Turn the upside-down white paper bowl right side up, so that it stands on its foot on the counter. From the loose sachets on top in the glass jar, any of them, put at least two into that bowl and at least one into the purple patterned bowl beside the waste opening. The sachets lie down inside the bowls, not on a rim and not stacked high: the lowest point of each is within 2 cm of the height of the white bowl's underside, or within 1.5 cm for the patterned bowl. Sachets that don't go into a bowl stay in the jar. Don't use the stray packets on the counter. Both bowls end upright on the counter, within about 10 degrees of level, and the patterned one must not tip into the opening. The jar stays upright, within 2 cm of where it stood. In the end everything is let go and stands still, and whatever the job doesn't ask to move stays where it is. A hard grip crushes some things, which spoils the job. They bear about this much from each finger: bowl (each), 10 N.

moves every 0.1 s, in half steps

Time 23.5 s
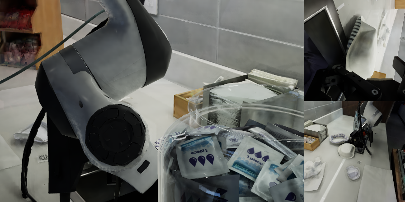C521 R483589425489548587494412548087e422461350

R496390535
R491390550496506500500
R489392564491506500500
R488414571478508499495
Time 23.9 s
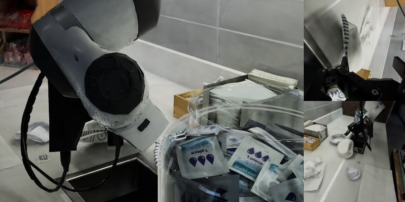C521 R484572433491547588495412547087e411455350

R489436575463510497495
R491462563452508495487
R492480552445504494491
R501494537443504495485
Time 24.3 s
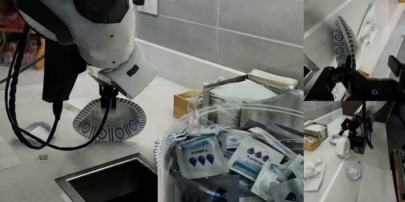C521 R481566442494565576496424565073e401452351

R510502526442504493493
R513510518444504492488
R514514516444502492495
R515516519447502493491
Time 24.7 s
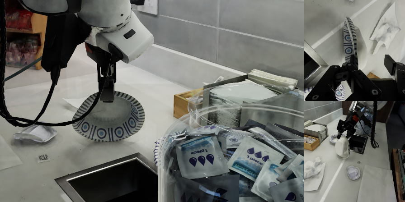C521 R480567443495582557496443582060e399452353

R517516523447502493500
R517520529447502493493
R518522536447502493500
R517524538447500495500
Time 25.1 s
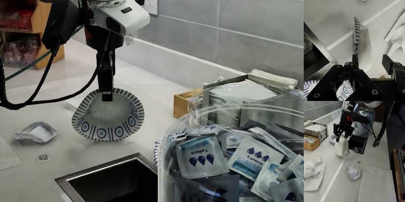C521 R479570445498596529495471596054e401453356

R519524538447500495500
R522522540446500496500
R524520544446500496500
R524516549446500496500
